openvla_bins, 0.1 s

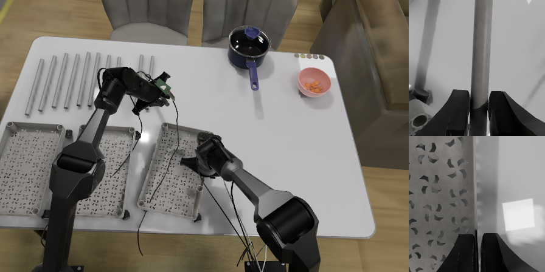R 5 114 922, -6 38 93, 98 20 -2, 2. L -133 -119 962, 38 12 92, 66 -73 -18, 13. Camera 919, 8 -48 -88

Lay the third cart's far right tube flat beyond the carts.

128 128 128 128 128 128 0 123 128 132 130 124 133 0
